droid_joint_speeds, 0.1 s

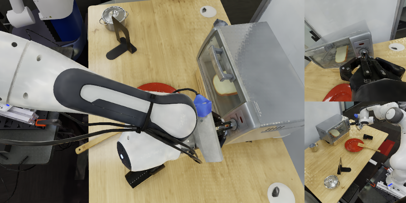R joints -49 50 37 -86 83 156 72, 816 -227 178, 86 32 -38, 20 -92 -33, 12. Camera 580 -418 747, 1 44 -90, 100 -2 0

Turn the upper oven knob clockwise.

[-0.02, -0.05, -0.01, -0.05, 0.05, -0.03, 0.17, 0.63]
